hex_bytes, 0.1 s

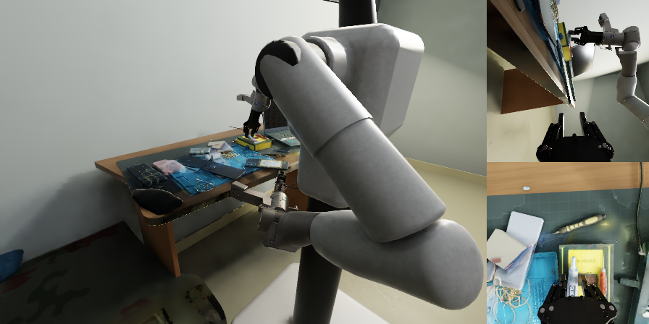R 28 324 1068, -23 95 19, 81 8 58, 27. L 126 370 700, 18 0 98, 15 -99 -2, 31. Camera 381, 0 40 92, 100 0 0

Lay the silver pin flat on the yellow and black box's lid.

7767FC7738237CD74899580080080080080080092F
